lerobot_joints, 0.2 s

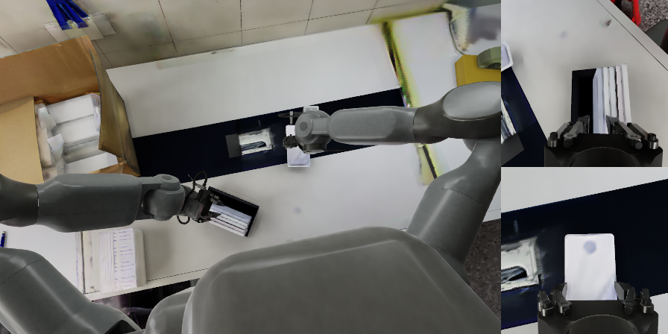R joints 32 45 -106 99 150 -6 43, 459 -241 38, 21 -4 -98, -18 -98 0, 72. L joints 141 52 -68 -119 -27 17 17, 281 56 100, -3 -41 -91, -81 54 -22, 27. Camera 113 -4 1081, 28 -5 -96, -19 -98 0
{"right_j1.pos": 31.6, "right_j2.pos": 45.3, "right_j3.pos": -105.8, "right_j4.pos": 99.1, "right_j5.pos": 150.0, "right_j6.pos": -6.0, "right_j7.pos": 43.1, "right_grip.pos": 81, "left_j1.pos": 141.4, "left_j2.pos": 52.5, "left_j3.pos": -67.7, "left_j4.pos": -119.1, "left_j5.pos": -26.7, "left_j6.pos": 16.9, "left_j7.pos": 17.5, "left_grip.pos": 30}

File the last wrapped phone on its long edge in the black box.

{"right_j1.pos": 31.2, "right_j2.pos": 44.2, "right_j3.pos": -103.9, "right_j4.pos": 99.5, "right_j5.pos": 149.3, "right_j6.pos": -6.7, "right_j7.pos": 44.3, "right_grip.pos": 66, "left_j1.pos": 141.0, "left_j2.pos": 52.0, "left_j3.pos": -67.4, "left_j4.pos": -119.6, "left_j5.pos": -26.6, "left_j6.pos": 16.9, "left_j7.pos": 17.5, "left_grip.pos": 34}
